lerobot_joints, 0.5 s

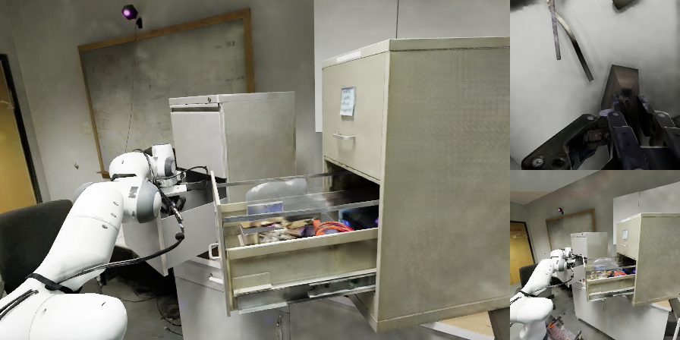R joints 30 52 8 -50 -7 109 -11, 673 453 155, 10 7 -99, -74 68 -3, 17. Camera -174 -568 662, 81 54 -24, 54 -84 -6
{"j1.pos": 29.7, "j2.pos": 52.2, "j3.pos": 8.1, "j4.pos": -49.9, "j5.pos": -6.9, "j6.pos": 108.9, "j7.pos": -11.1, "grip.pos": 21}

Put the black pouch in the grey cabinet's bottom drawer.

{"j1.pos": 29.2, "j2.pos": 51.4, "j3.pos": 8.7, "j4.pos": -51.8, "j5.pos": -6.9, "j6.pos": 109.8, "j7.pos": -11.3, "grip.pos": 51}
